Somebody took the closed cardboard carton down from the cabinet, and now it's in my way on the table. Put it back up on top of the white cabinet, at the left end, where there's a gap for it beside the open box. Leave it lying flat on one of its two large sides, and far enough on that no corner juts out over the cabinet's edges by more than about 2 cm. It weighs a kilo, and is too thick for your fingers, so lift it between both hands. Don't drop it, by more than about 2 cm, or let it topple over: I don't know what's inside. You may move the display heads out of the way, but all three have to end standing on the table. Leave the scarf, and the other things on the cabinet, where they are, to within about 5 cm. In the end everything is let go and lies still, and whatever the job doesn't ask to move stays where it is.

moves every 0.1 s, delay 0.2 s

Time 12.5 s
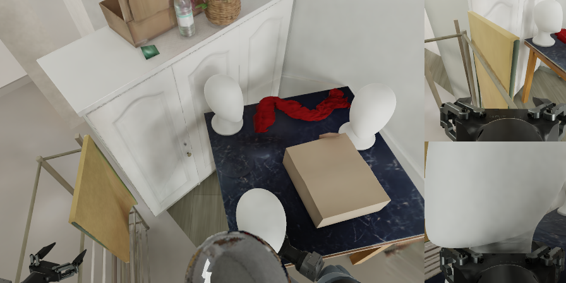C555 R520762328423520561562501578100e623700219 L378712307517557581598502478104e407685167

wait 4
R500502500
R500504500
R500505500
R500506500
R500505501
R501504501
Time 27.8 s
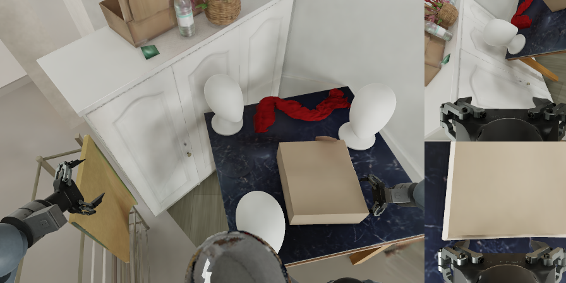C555 R623766361470587540503459591103e641662249 L410663339519557580533573440104e370667206

R481500492500503504500
R481500492500503504500
R481500492500503504500
R482500493500503504500
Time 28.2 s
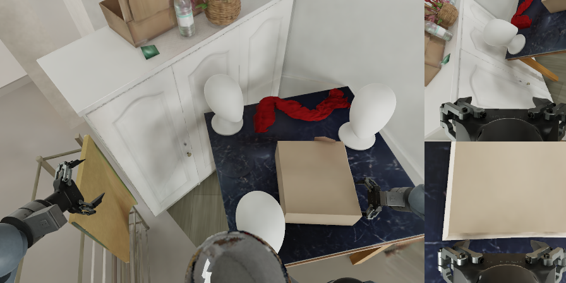C555 R618766359469585542510460591103e640662246 L410663339519557580533573440104e370667206

R487500495500501503500
R488500495500501503500
R487500495501503503500
R487500495500502503500
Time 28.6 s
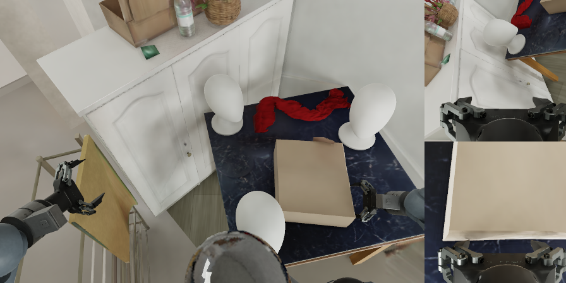C555 R613766357467584543515460590103e640662243 L410663339519557580533573440104e370667206

R486500495500501503500
R487500496500502502500
R487499496500502503500
R489499497
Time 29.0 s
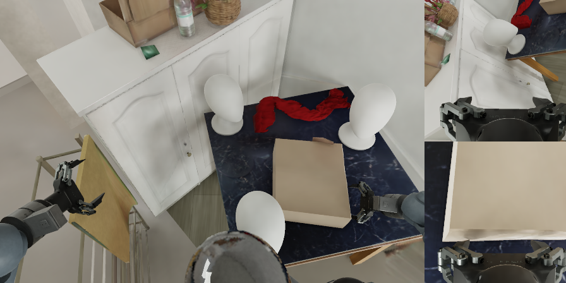C555 R610766356467583545520459589103e640662241 L410663339519557580533573440104e370667206

R491499497500501502500
R490499497
R489499497501501502500
R490499498
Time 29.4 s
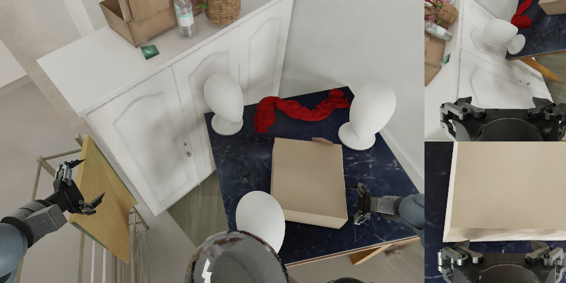C555 R608766355466582546523460589103e640662240 L410663339519557580533573440104e370667206

R491500497500501502500
R492499498
R492499498500501502500
R492499498
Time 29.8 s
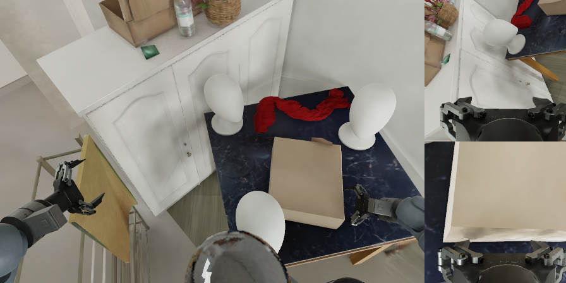C555 R606766355466581547525459588103e639662239 L410663339519557580533573440104e370667206

R491499498501501502500
R491499499
R491499498500501502500
R492498499
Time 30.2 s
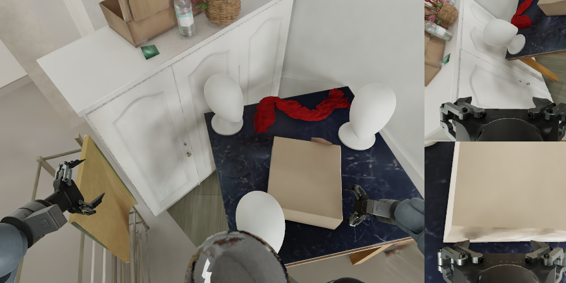C555 R604766354465581548527459587103e639662239 L410663339519557580533573440104e370667206

R492498499
R492498499501501502500
R491498499
R493499499
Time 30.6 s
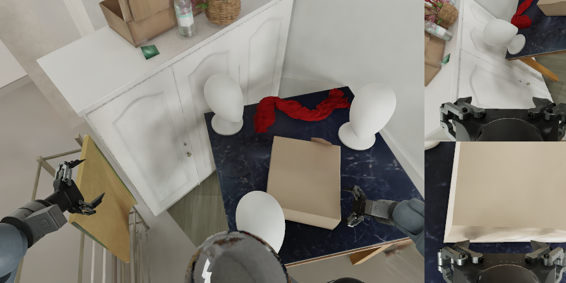C555 R603766354465580549528460587103e639662238 L410663339519557580533573440104e370667206

R494499499
R495498500
R495498500
R496498500
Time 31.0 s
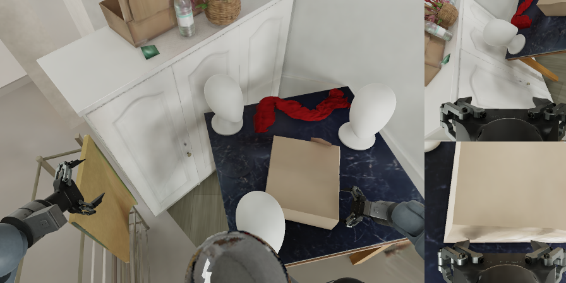C555 R602766354465580549529459587103e639663238 L410663339519557580533573440104e370667206

R496498500
R497499500
R498499500
hold
hold
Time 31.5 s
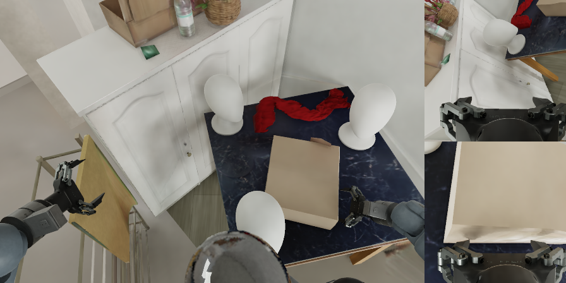C555 R601766354465579549529459587103e639663238 L410663339519557580533573440104e370667206

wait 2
R501500503
R502500507500500501500
R503500511
R505501513500500501500
R506501514500499501500
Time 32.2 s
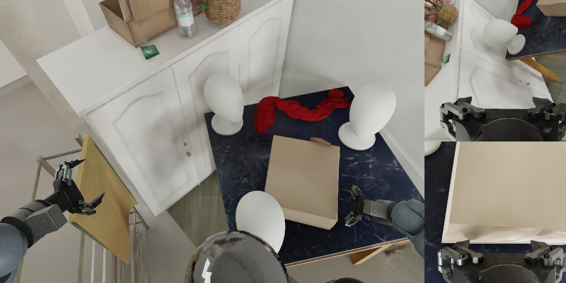C555 R601766355463579549530460587103e639663239 L410663339519557580533573440104e370667206

R507501515501499501500
R507501515
R508502514500500501500
R503502514
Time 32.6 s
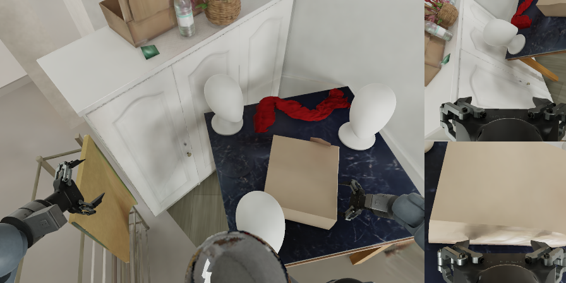C555 R601765361461577549529460587104e640663244 L410663339519557580533573440104e370667206

R500502513500500501500
R494501511
R491500509
R488500508501499500500
